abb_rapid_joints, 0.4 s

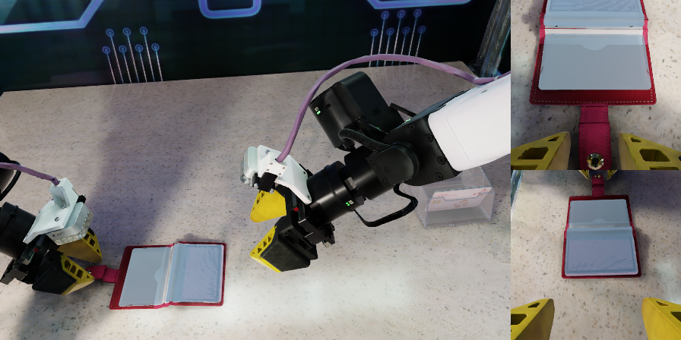R joints 36 87 40 -4 -38 -37, 220 -18 85, 3 78 -62, 100 -5 -2, 61. L joints 7 102 46 -45 44 103, 238 217 22, -6 -70 -71, -100 6 2, 35. Camera -125 -4 495, 75 -3 -66, -7 -100 -4
T_ROB_R: MoveAbsJ [35.6,87.3,40.2,-4.4,-37.5,-37.0], vmax, fine, tool0;
T_ROB_R: g_MoveTo 60.6;
T_ROB_L: MoveAbsJ [6.7,101.6,46.2,-44.7,43.8,103.4], vmax, fine, tool0;
T_ROB_L: g_MoveTo 34.8;

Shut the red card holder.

T_ROB_R: g_MoveTo 60.5;
T_ROB_L: MoveAbsJ [7.1,102.3,46.6,-44.7,43.7,103.9], vmax, fine, tool0;
T_ROB_L: g_MoveTo 31.9;
